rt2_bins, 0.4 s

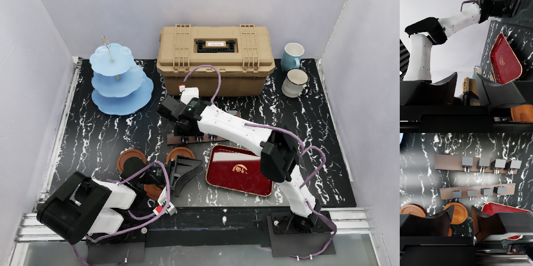R 319 59 115, 57 -5 -82, -3 -100 4, 47. L 146 39 177, -16 -99 6, -2 -6 -100, 48. Camera -164 50 946, 49 -3 -87, -5 -100 0

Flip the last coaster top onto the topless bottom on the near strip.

0 128 128 128 128 128 128 124 128 128 128 128 128 128 117
